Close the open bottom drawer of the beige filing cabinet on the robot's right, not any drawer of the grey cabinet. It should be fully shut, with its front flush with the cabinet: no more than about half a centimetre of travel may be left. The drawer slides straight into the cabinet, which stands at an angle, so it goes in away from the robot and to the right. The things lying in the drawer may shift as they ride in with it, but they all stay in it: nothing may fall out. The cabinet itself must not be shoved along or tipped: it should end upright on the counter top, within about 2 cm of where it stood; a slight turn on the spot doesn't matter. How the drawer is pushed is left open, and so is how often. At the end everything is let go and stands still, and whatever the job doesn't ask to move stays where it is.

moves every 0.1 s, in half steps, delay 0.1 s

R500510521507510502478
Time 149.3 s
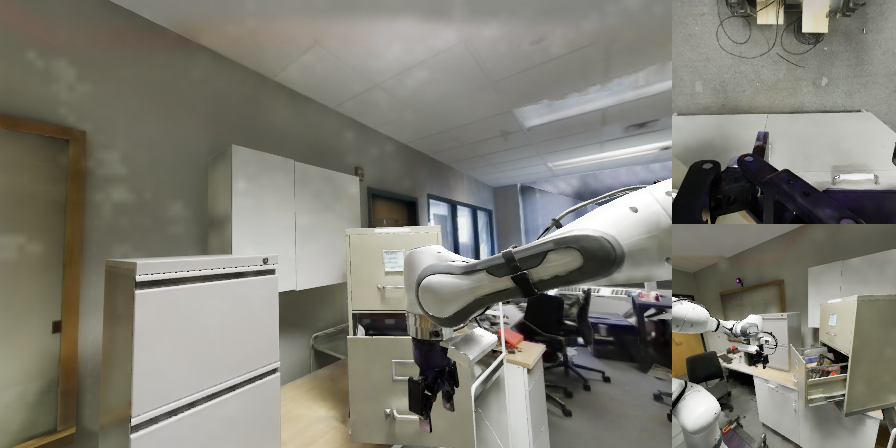C495 R547590391503600498425500433087e624505303

R498518542516520506478
R498534578526532509460
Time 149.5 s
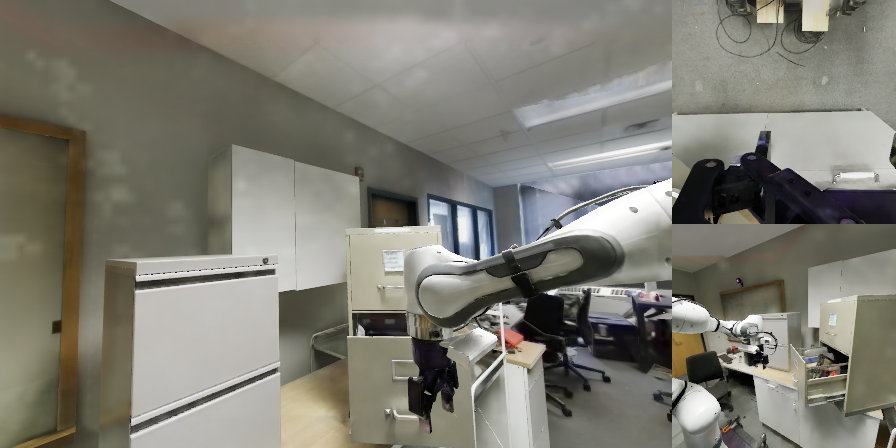C495 R546591392501600500424501435074e623505303

R501546604532540509470
R504552622536544508460
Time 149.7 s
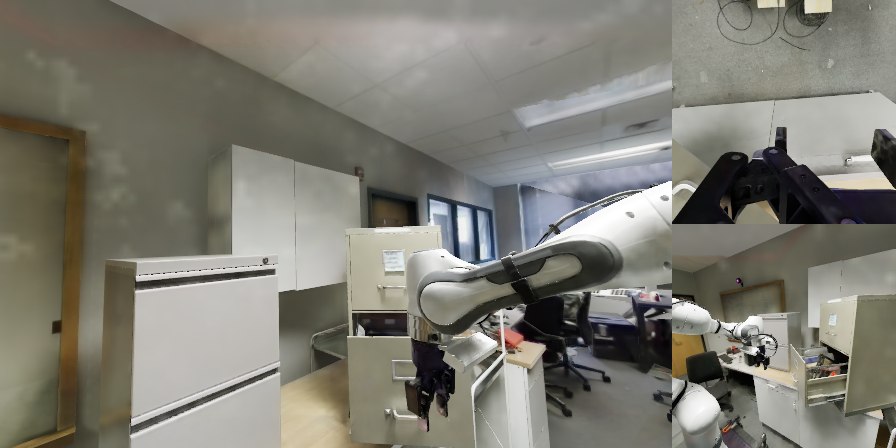C495 R546593399498600507418502442054e622505303

R505556630536546508468
R502554635536546510460
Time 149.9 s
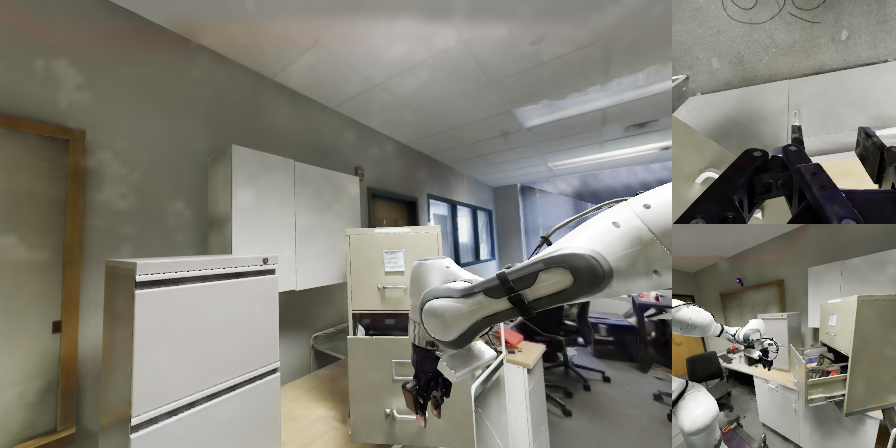C495 R546597409496599517412505452033e619504305

R500552637536546510466
R501548639536548510476
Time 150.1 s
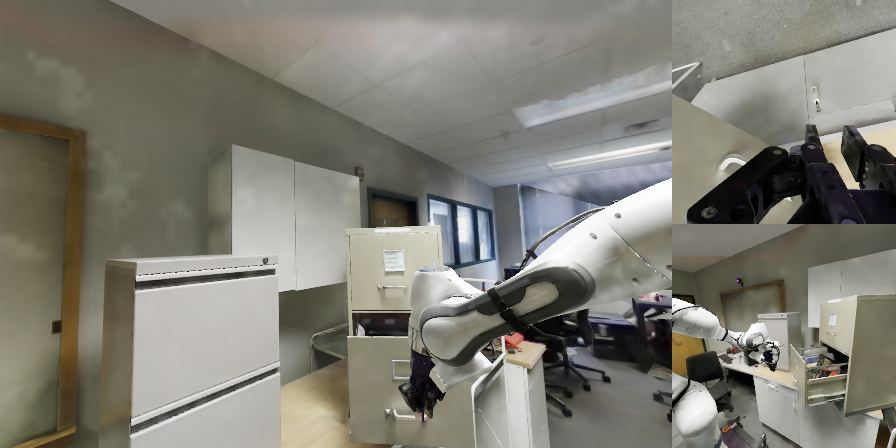C495 R546601419495596527407506463013e614502308

R502544641536548510486
R501536633536546510500
